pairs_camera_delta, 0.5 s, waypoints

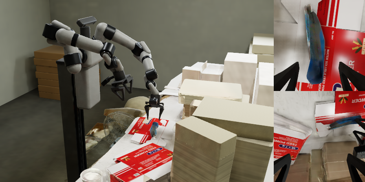R -54 20 1600, 30 90 31, 37 -41 83, 85. L 95 155 1786, -8 99 -9, -98 -7 16, 62. Camera 841, 0 -94 -34

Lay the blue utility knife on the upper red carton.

R: position x=+1 y=-1 z=+0 rotation rx=+0.0 ry=+0.0 rz=-0.1 grip=+1 | L: position x=+5 y=-19 z=+1 rotation rx=+0.0 ry=-0.4 rz=-0.6 grip=+1
